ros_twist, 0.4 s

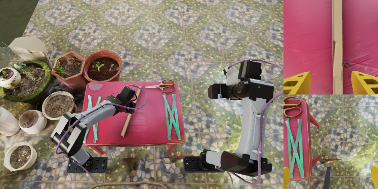R 275 -355 313, 44 1 -90, -1 -100 -1, 93. L 318 95 79, 39 -15 -91, -31 -95 3, 45. Camera -92 9 995, 47 1 -88, -1 -100 -1

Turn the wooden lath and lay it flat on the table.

right_twist: {linear: {x: 0.000, y: 0.000, z: 0.000}, angular: {x: 0.00, y: 0.00, z: 0.00}}
right_gripper: {position: 0.093}
left_twist: {linear: {x: 0.001, y: -0.010, z: -0.040}, angular: {x: 0.01, y: 0.00, z: 0.01}}
left_gripper: {position: 0.044}
